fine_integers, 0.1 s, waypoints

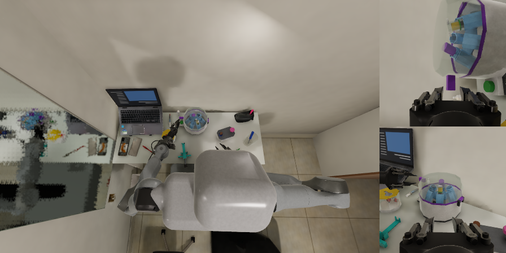R 312 -132 192, 75 50 -42, 56 -83 0, 38. L 515 157 135, 89 -36 -26, -28 0 -96, 35. Camera 29 41 1296, 36 2 -93, 2 -100 -2
31154,-13173,19200,-23104,-7017,-14737,3767,51478,15669,13466,-12626,16727,-13781,3505

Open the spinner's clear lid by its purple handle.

31206,-13128,19202,-23107,-6987,-14731,3794,53503,14724,12965,-12694,16753,-13783,3575
